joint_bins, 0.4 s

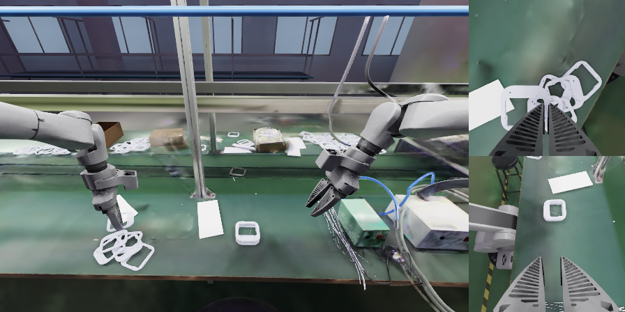R joints 45 -71 -129 -103 37 -17 62, 336 -238 161, 0 41 -91, 100 0 0, 33. L joints -43 59 141 -87 -40 38 -56, 339 428 72, -6 0 -100, -90 -43 6, 6. Base. Camera -117 24 627, 86 0 -50, 0 -100 0

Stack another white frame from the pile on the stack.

128 128 128 128 128 128 128 70 122 120 129 106 139 114 127 0 128 128 128
